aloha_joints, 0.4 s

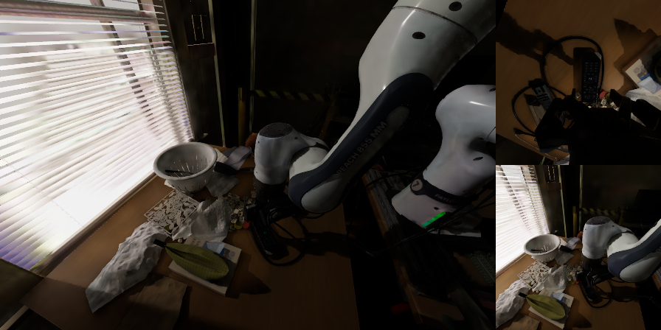R joints 34 29 -14 -131 17 158 59, 499 159 87, 0 1 -100, 80 60 1, 80. Camera 476 481 596, 20 -74 -64, -97 -26 1
[0.589, 0.502, -0.249, -2.280, 0.303, 2.752, 1.031, 0.91]

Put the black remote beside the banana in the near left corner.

[0.580, 0.606, -0.209, -2.243, 0.332, 2.812, 1.032, 0.80]
